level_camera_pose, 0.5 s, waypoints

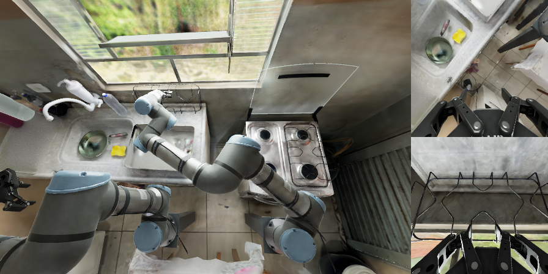R -315 797 617, 3 67 74, -100 0 3, 61. L -829 700 32, 0 100 -1, 62 0 -79, 88. Camera 1083, -8 93 37, 100 8 0
R421699404503567574400500503061 L293675258500600499562500421088

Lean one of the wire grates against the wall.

R421701405503568574400500503079
